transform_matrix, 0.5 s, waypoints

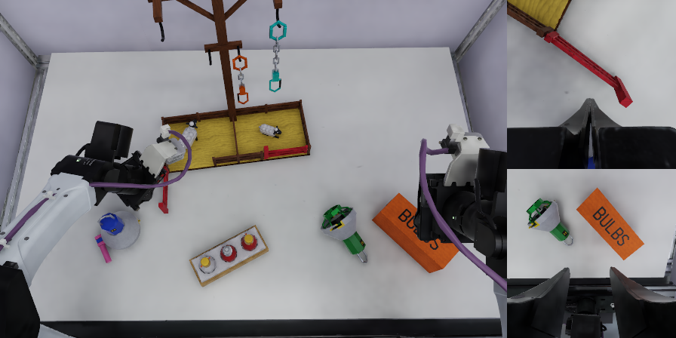R 235 -322 249, 49 1 -87, 1 -100 0, 47. L 341 211 65, 26 -33 -91, -74 -67 3, 0. Camera 68 -35 899, 37 2 -93, 0 -100 -2
right matrix: 0.870 0.006 0.492 0.235 0.003 -1.000 0.006 -0.322 0.492 -0.004 -0.870 0.249; gripper: 0.047
left matrix: 0.615 -0.745 0.259 0.341 -0.669 -0.666 -0.329 0.211 0.418 0.029 -0.908 0.065; gripper: 0.000

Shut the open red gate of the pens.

right matrix: 0.870 0.007 0.493 0.235 0.004 -1.000 0.005 -0.322 0.493 -0.003 -0.870 0.249; gripper: 0.048
left matrix: 0.686 -0.628 0.367 0.352 -0.548 -0.778 -0.307 0.151 0.478 0.010 -0.878 0.035
